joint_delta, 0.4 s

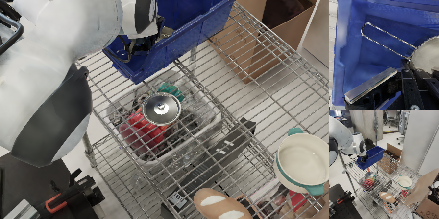R joints 12 59 24 -80 -36 138 121, 651 380 53, 14 1 -99, 93 35 14, 3. Camera 301 -232 892, 29 45 -85, 84 -54 0

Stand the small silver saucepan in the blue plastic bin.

R515542490544493514501497
